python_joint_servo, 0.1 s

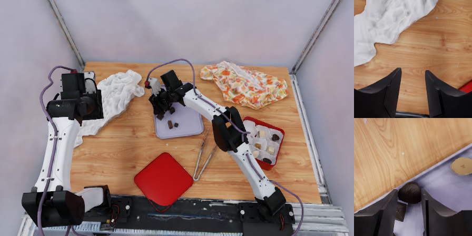R joints 39 152 133 -31 -27 -17, 443 142 35, 16 71 -68, 93 -35 -15, 33. L joints 5 68 71 -54 -1 -1, 288 335 239, 63 7 -77, 12 -99 0, 32. Camera -168 14 976, 51 3 -86, 4 -100 -1
right.servo_j([0.678, 2.646, 2.323, -0.549, -0.467, -0.298])
right.gripper.move(0.033)
left.servo_j([0.091, 1.184, 1.243, -0.938, -0.014, -0.012])
left.gripper.move(0.032)

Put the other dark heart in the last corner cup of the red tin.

right.servo_j([0.672, 2.539, 2.270, -0.537, -0.468, -0.305])
right.gripper.move(0.023)
left.gripper.move(0.031)
